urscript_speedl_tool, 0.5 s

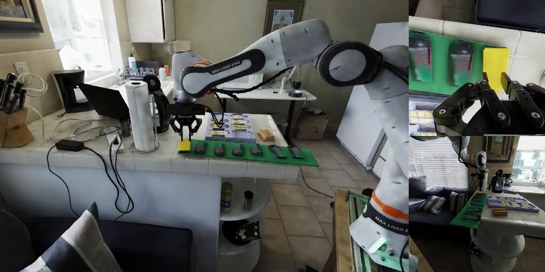R -74 399 766, -2 100 2, -100 -2 -2, 30. Camera 460, 0 45 89, 100 -1 0

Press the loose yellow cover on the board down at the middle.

speedl(in_tool([0.002, 0.001, 0.026, -0.01, -0.01, 0.00]), a=5)
rq_move(254)
